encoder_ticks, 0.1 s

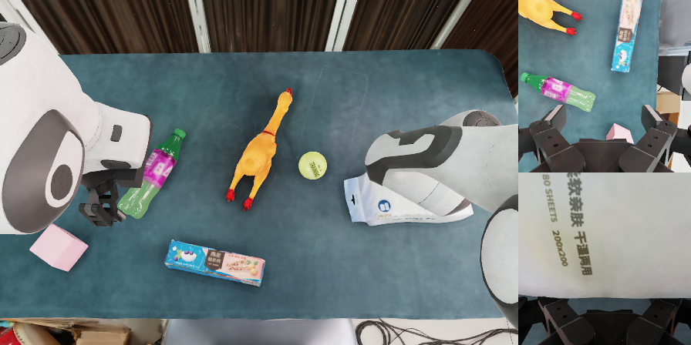R joints -3 22 0 -139 23 175 103, 534 -305 33, 24 2 -97, -10 99 0, 85. L joints 0 -40 0 -152 -1 112 45, 334 248 308, 0 -2 -100, -100 -1 0, 85. Camera 133 11 875, 39 4 -92, 7 -100 -1
2009,2299,2048,464,2312,4034,3222,85,2049,1593,2049,316,2038,3325,2560,85

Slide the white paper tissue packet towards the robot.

1975,2263,2091,395,2340,4072,3193,85,2049,1593,2049,316,2038,3325,2560,85
